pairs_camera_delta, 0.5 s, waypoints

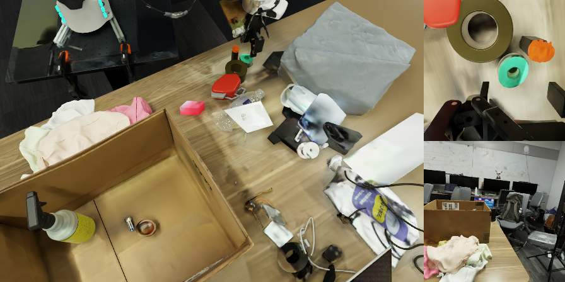R 134 -333 971, 0 45 89, -29 -85 43, 66. Camera 797, 0 -45 -89

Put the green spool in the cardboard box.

position x=-4 y=+27 z=+51 rotation rx=+0.3 ry=+2.1 rz=+4.4 grip=-1
